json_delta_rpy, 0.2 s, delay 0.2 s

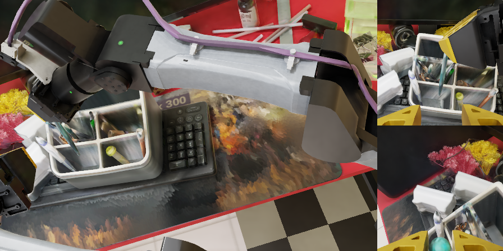R 316 325 256, 31 80 -52, 84 -48 -25, 13. L 199 351 302, 87 -12 -49, -8 -99 9, 25. Camera -110 45 735, 53 11 -84, -21 -94 -26

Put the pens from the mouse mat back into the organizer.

{"right": {"position": {"x": 1.1, "y": -0.5, "z": -5.7}, "grip": 0.00}, "left": {"grip": 0.28}}
